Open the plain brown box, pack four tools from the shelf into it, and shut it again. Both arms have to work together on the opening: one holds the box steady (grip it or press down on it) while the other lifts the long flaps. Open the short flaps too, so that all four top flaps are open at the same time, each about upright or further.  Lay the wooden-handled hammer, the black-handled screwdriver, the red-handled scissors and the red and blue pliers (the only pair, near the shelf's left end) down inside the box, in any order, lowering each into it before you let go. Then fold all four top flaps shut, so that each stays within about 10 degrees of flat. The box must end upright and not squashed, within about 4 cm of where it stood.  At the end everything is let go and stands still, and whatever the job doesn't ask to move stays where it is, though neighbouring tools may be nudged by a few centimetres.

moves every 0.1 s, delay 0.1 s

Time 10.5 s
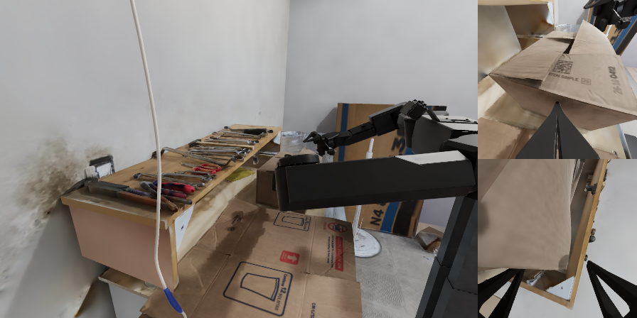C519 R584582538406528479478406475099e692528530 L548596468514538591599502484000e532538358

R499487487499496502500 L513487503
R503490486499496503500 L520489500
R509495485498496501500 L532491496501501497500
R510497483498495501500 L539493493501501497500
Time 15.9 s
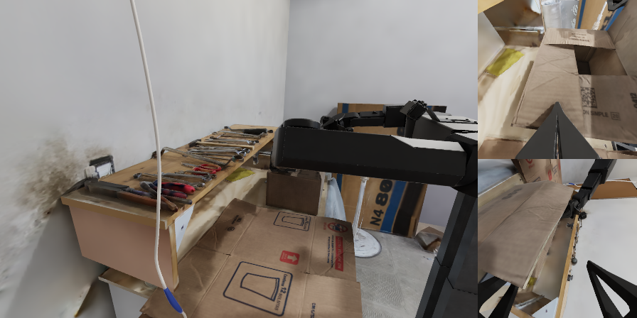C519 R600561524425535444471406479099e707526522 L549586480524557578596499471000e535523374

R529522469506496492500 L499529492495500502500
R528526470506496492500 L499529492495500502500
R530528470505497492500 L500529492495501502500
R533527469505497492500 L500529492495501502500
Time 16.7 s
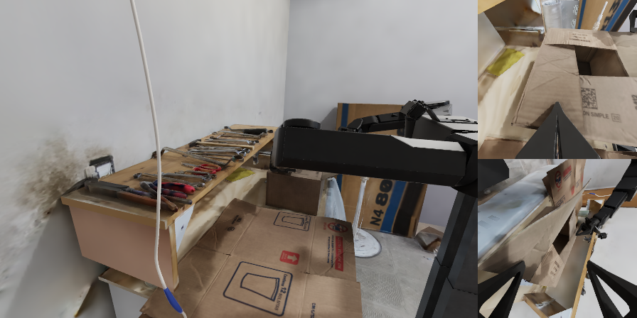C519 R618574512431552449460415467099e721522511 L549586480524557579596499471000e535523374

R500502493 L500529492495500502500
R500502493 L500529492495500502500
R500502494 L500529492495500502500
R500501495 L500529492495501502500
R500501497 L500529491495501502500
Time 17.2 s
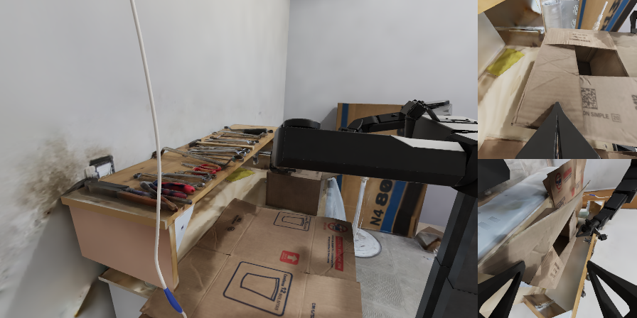C519 R619574511432552448460415467099e721522511 L549586480524557579596499471000e535523374

L500529492495500502500
L500529492495500502500
L500529491495501502500
R492485502501512497500 L501517492495501502500
R485471505502523495500 L502506493495500502500
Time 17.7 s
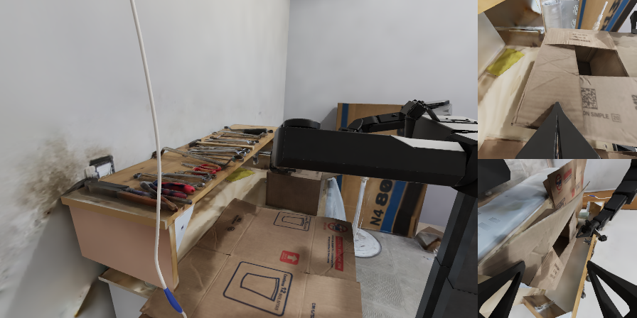C519 R618575512432554451455416469099e721522511 L549586481524557578596499471000e535523374

R479456499504523499500 L506497492495500502500
R480461499504523498500 L508489491497501501500
R472472495502521498500 L519488488
R461481491501517499500 L525489487
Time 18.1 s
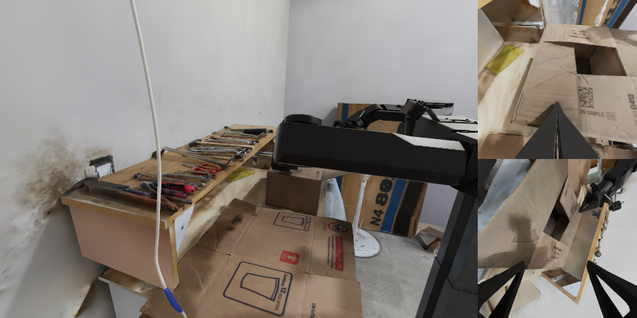C519 R612565514424562480439422489099e721523511 L551585480522562575596501472000e536521374

R452498484499514498500 L533496481
R448507484497514499500 L536501479
R446516481495512497500 L533507479
R446522482493513496500 L528511481
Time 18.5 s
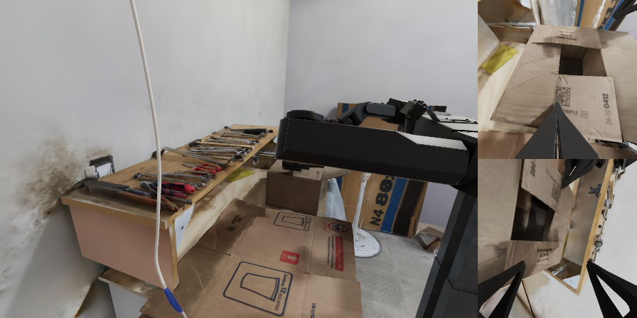C519 R593564510423564499437423506099e703526524 L562584475522562575596501472000e536519372

R446525485493513496500 L515518484
R448527491494513495500 L508524485
R454530498495510496500 L503529487
R460532504496507498500 L500529488
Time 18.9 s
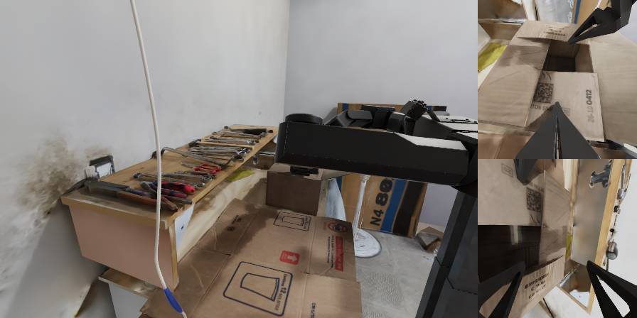C519 R572573502426567507436427522099e676531534 L568588473524561576596499471000e535520372

R470535515498506498500 L500526488
R473535518499504498500 L500526488497500501500
R478529518499503499500 L501526488496500502500
R481523517 L501526488496501501500
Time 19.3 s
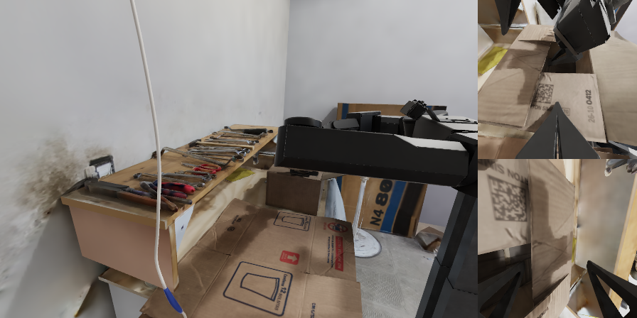C519 R560585504427568508436428526099e662537536 L568588473523558578596500471000e535522371

R490512514 L502526488495501501500e496518495
R495506510 L501525488495501501500e496518495
R500486506 L502525488496501500500
R502472505 L501525488496501501500
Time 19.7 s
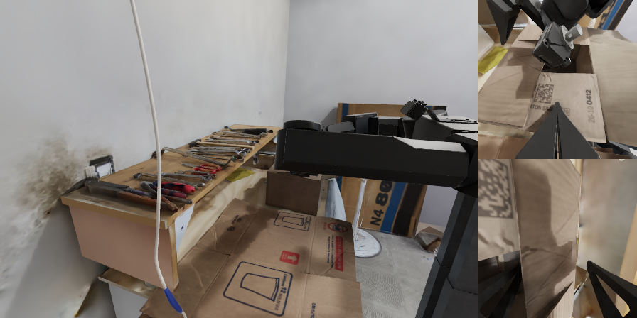C519 R557590506428569509435429527099e659538536 L568588473523558578596501472000e534523371

R499459505 L501525488496501501500
R496450506501501504500 L501525488496501501500
R494453508502501505500 L501525488496501501500
R491454510502502507500 L501526488496501500500
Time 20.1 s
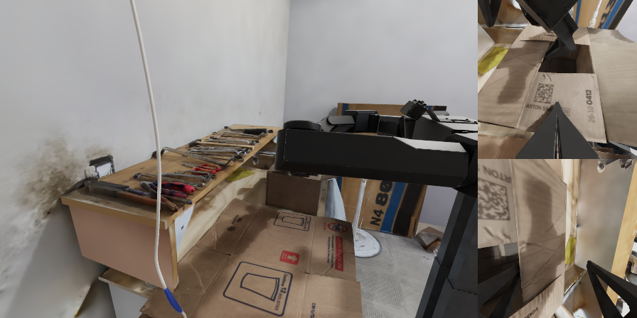C519 R557579506429570508434430527099e659535536 L568588473523558578596501472000e534523371

R487456512502502509500 L501525488496501500500
R483458513503502510500 L502525488496501501500
R477464518504503510500 L502525488495501501500
R470467519504502512500 L502525488495501501500
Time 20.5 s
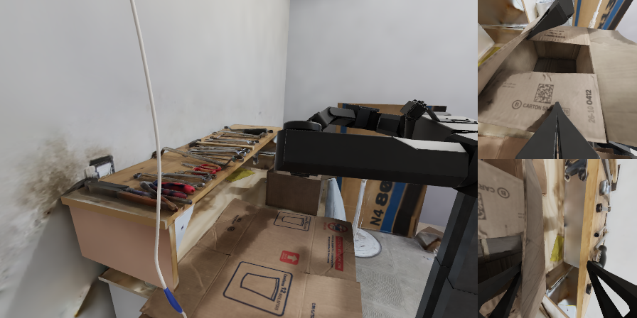C519 R553566508423562511441423524099e659532536 L568588473523558578596501472000e534524370

R466475520503502511500 L501525488495501501500
R465480523503503511500 L501525488495501501500
R477487518502503507500 L501525488496501501500
R492493511500502502500 L501525488496501501500e497516496
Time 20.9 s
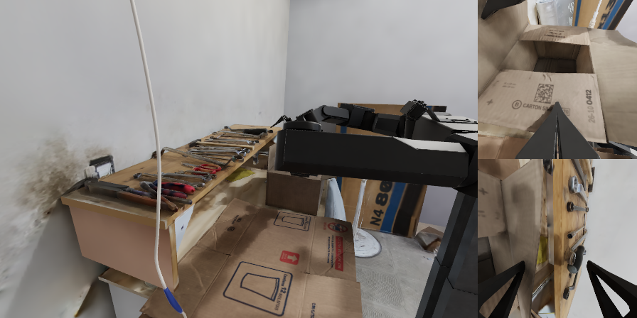C519 R542559512415551514452414519099e654532536 L568588473523558578596501472000e534524370

R498494508 L502525488495501501500
R498494508 L502525488495501500500
R498494509 L502525488495501500500
R499494508 L501525488496501500500
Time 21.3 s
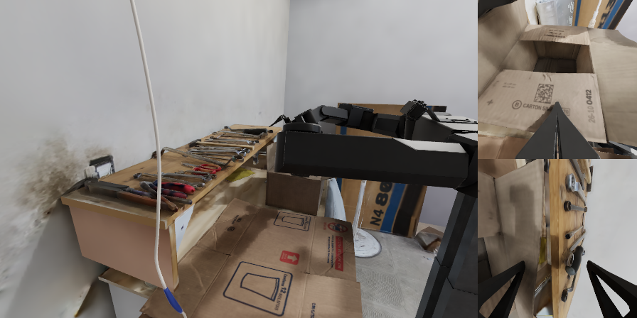C519 R541558513415550515453414519099e653532535 L568588473523558578596501471000e534524370

R499495506 L501525488496501500500
R499495504 L501525488495501500500
R500496503 L502526488495501500500
R500497502 L502525488495500500500
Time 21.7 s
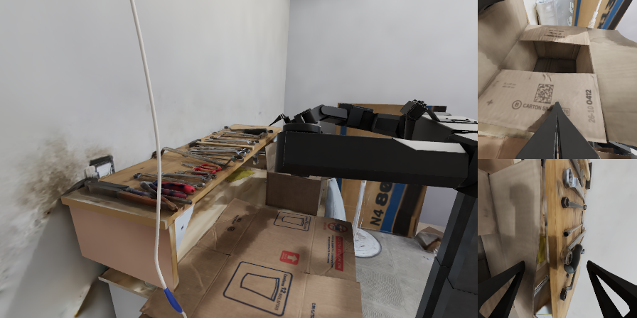C519 R540557515414549516454414519099e653532535 L568588473523558578596501471000e534524370

L502525488495500500500
L502525488496501500500
L502525488496501500500
R516502497493508493500 L501525488495500500500
R532504493486515486500 L501525488495500501500
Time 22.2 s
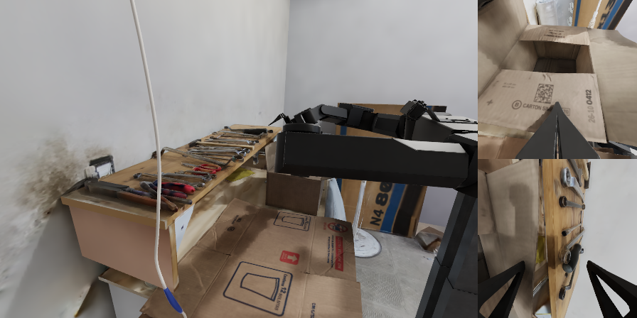C519 R541557515416552517452415524099e653532535 L568588473523558578596501471000e534524370

R537501489486516487500 L501525488495501501500
R539502488486516488500 L501525488496501500500
R535507489487516490500 L501525488496501500500
R530509493489518493500 L502525488495501501500
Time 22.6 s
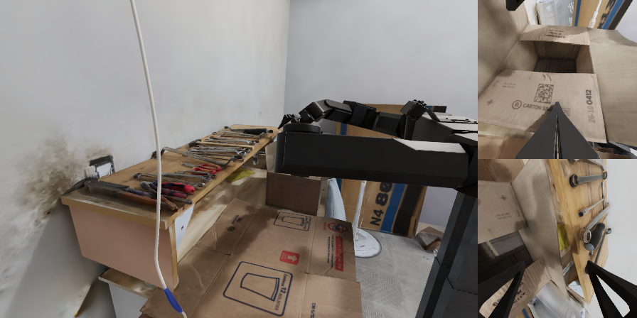C519 R554559513434571523448434555099e656530536 L568588473523558578596501472000e534524370

R525514496491520497500 L501525488495501501500
R521519498493522500500 L502525488495501501500
R518526500494523501500 L501525488495501501500
R514526502496524503500e494503500 L501525488495501501500
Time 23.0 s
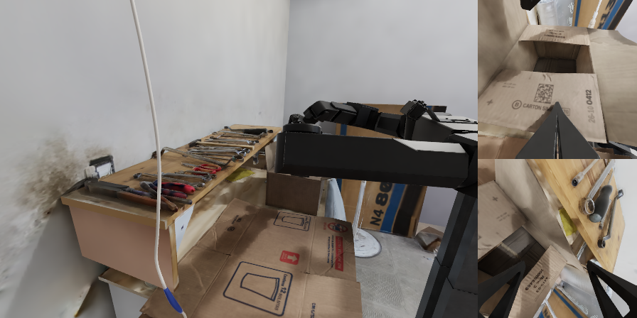C519 R561560515443575533469443576099e659531536 L568588473523558578596501472000e534525370

R513528502496524502500e488501500 L501525488495501501500
R513529500497523501500 L501525488495501501500
R508523498497522504500 L501525488495501501500
R507528496495521503500 L501525488495501501500
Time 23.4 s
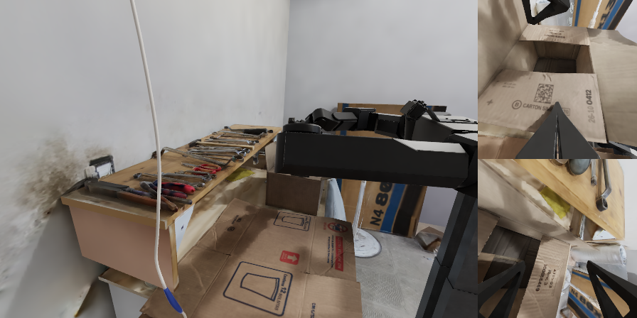C519 R567567523456573553514448584099e655532536 L568588473523558578596501472000e534525370

R509536500496516500500e477493497 L501525488495501501500
R509534506499512499500e483494498 L501525488495501501500
R509533512500506500500 L501525488495501501500
R508539515 L501525488495500501500
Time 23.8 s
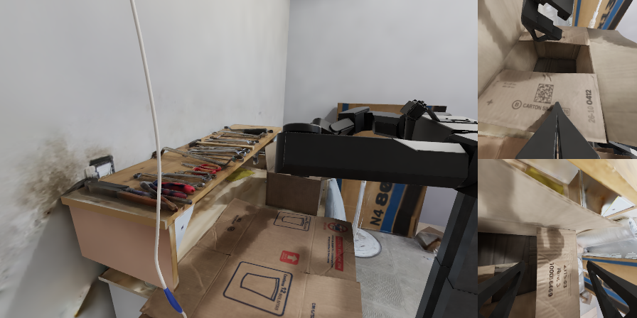C519 R570579525466574558536454581099e648533535 L568588473523558578596501472000e534525370

R513540516499501496500 L501525488495500501500
R516533518499503496500e509503501 L501525488495501500500
R510518511499502498500e505497500 L501525488495501500500
R508510505500501497500 L501525488495501501500
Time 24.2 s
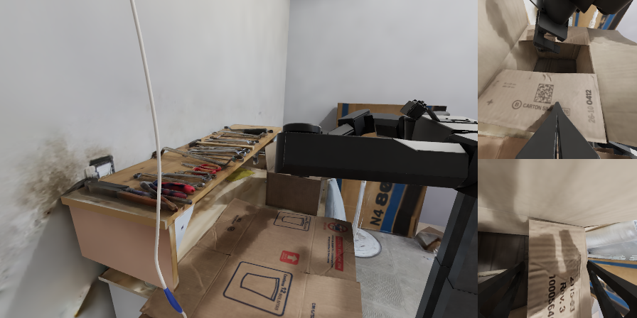C519 R572591529466575557535453581099e650535535 L568588473523558578596501472000e534525370

R504482503 L501525488495501501500
R504464503 L501525488495501501500
R504453506 L501525488495501501500
R506454507 L501525488495501501500
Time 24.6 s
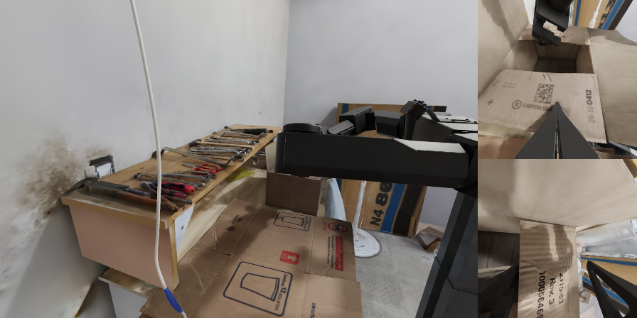C519 R573586531469575558535452580099e651532535 L568588473523558578596501472000e534525370

R511458516499500502500e529475498 L501525488495501501500
R514462522499500503500e535478497 L501525488495501501500
R519472533499499507500 L501525488495500501500
R521485538495498511500 L500525488495500501500
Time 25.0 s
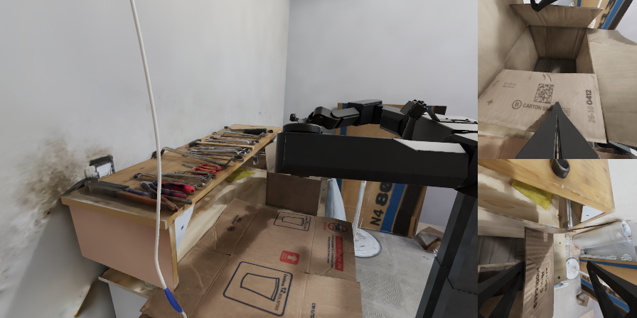C519 R574566537463574556534455582099e663523535 L568588473523558578596501472000e534525370

R528493547495502507500 L501525487495501500500
R527497549497503503500 L501525488495501500500
R522506546 L501525488495501501500
R524513547499503500500 L501525488495501501500
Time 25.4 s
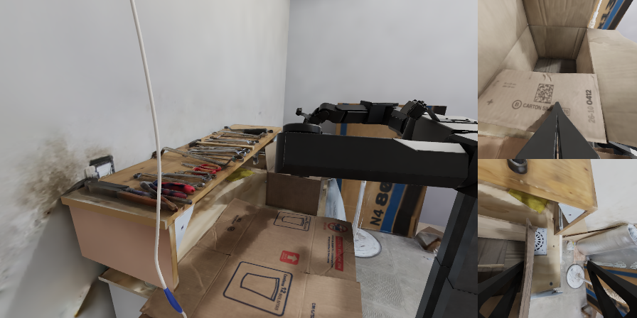C519 R582563552455573551534461586099e680525533 L568588473523558578596501472000e534525370

R524524544499504500500 L501525488495501501500
R523532541499504499500 L501525488495501500500
R518530523498503496500 L501525488495501500500
R513519510498503496500 L501525488495501501500
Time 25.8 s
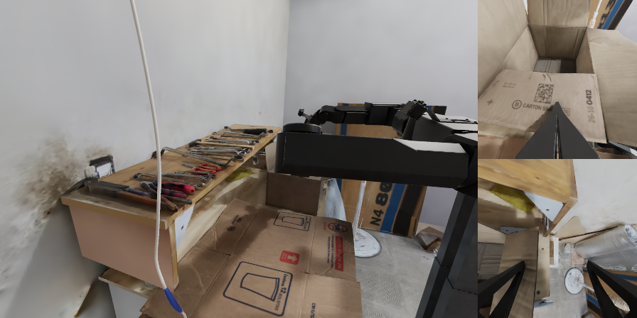C519 R586566566451570552536462585099e686526531 L568588473523558578596501472000e534525370

R505508500 L501525488495501501500
R504507499 L501525488495501501500
R504507499 L501525488495500501500
R504507499 L501525488495500501500
R504507499 L501525488495501500500
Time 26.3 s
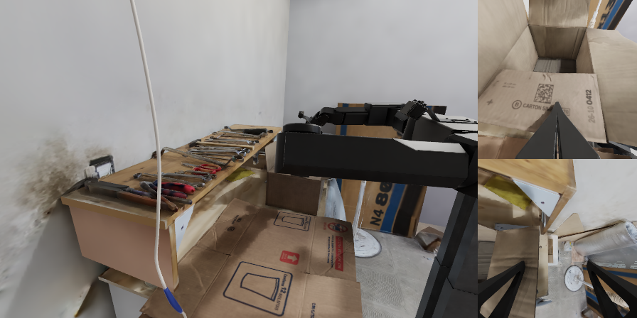C519 R588569569454571553537462585099e687526531 L568588473523558578596501471000e534525370

R504506499 L501525488495501500500
R502503499 L501525488495501501500
L501525488495501501500
L501525488495501501500
